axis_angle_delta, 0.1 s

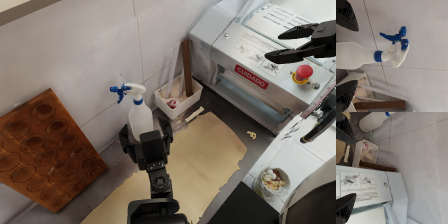R 379 -232 395, 80 10 -59, 13 -99 0, 92. L 534 131 230, 84 -48 -25, -50 -87 -1, 92. Camera 241 324 804, 38 -39 -84, -71 -71 1

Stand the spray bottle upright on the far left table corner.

left position: -0.1 -0.2 -0.2; rotation: 0.36 0.32 -0.88 0.2
